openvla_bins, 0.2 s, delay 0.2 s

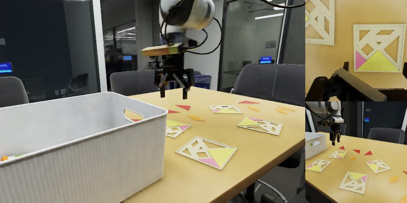R 74 -10 642, 2 99 16, -80 -8 60, 88. Camera 273, -2 -97 -26

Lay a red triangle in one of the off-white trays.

112 135 137 131 156 135 255
